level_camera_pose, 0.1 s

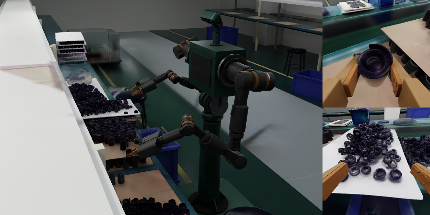R -186 716 2234, -87 36 -33, -34 3 94, 72. L -134 732 1424, -88 46 13, 15 1 99, 26. Camera 802, 0 34 94, 100 0 0
R453679808413536467466503594072 L467683606412546513515501599026

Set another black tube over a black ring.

R453679808413537467466503594072 L467695604412546512514501599001
